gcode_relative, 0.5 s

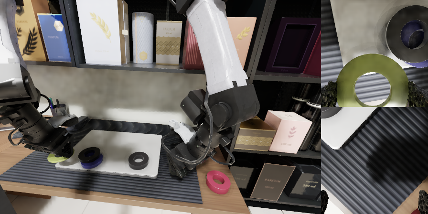R 247 -43 83, 31 29 -91, 68 -74 -1, 93. L 242 351 86, 33 -9 -94, -16 -99 4, 70. Camera -81 11 398, 92 7 -38, 9 -100 4

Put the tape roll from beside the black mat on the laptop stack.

T1 G91 G1 X5.7 Y63.2 Z9.4 A-1.3 B1.1 C4.9 S94.0
T2 G91 G1 X-0.1 Y-34.0 Z-6.6 A0.5 B0.1 C-12.1 S54.4
